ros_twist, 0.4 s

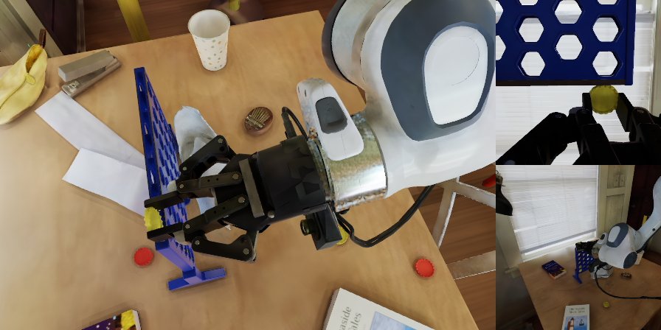R 717 -53 266, 85 -48 -19, 49 87 0, 31. Camera 714 81 587, -30 -32 -90, -73 68 -1

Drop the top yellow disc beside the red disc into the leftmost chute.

twist: {linear: {x: -0.001, y: 0.000, z: -0.004}, angular: {x: 0.00, y: 0.00, z: 0.00}}
gripper: {position: 0.000}
